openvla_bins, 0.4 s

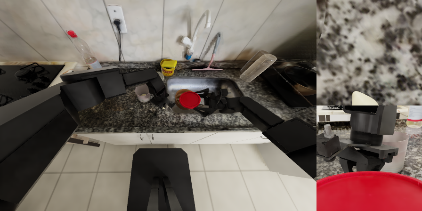R 201 -26 476, -98 -16 9, 18 -85 49, 97. L 23 11 570, 19 63 75, -69 63 -36, 12. Base. Camera 520, 0 -50 -87

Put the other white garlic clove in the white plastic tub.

128 128 128 128 128 128 239 114 90 84 122 114 114 17 128 128 128
